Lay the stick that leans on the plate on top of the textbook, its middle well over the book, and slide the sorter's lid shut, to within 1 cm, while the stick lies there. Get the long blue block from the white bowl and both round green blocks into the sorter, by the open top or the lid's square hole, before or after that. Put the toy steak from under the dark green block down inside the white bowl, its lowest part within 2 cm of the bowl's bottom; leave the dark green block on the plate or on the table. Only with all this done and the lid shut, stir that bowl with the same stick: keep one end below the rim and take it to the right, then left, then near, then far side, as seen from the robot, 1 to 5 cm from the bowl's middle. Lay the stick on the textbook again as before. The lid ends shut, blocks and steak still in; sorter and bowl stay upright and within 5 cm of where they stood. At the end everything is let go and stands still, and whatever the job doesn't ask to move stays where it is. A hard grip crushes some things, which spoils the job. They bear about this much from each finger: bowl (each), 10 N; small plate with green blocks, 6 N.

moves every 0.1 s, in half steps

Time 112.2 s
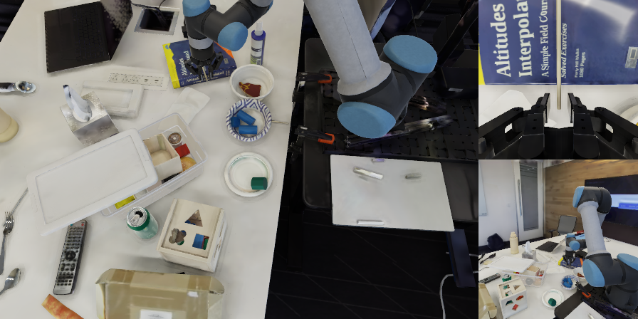C563 R469729447500600500596500528023

R500464500500500500540
R499454501501500501540
R500448500501500501540
R500446500501500501540
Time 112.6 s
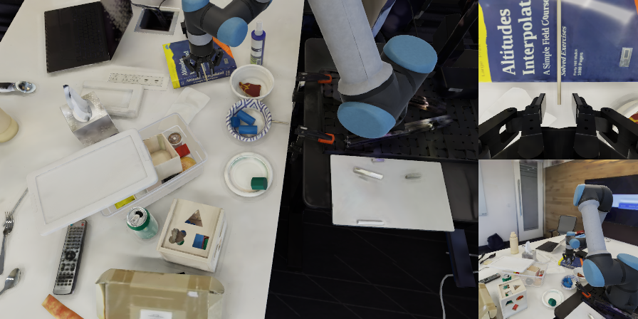C563 R469725448500600500596500528034

R501446501500500500540
R503446500500500500536
R503446500500500500522
R500448500500500500522
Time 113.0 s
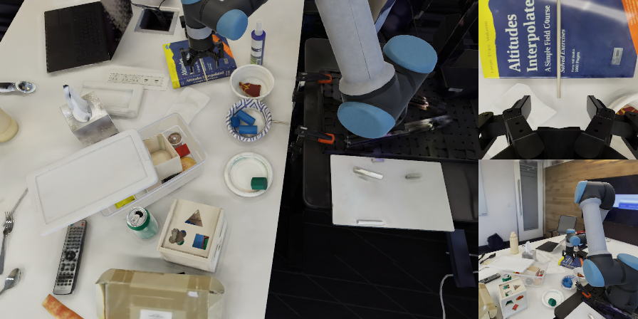C563 R469720448500600500596500528070

R500448500501500501515
R500448500
R500458500
R500470500
